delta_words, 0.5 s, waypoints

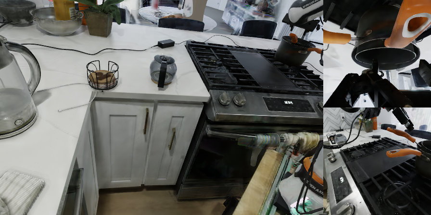R 780 224 1070, 48 74 47, -70 0 72, 60. Camera 461, 9 62 78, 99 -14 0

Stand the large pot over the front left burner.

R right 35 up 27 near 34 ccw 20 close 1
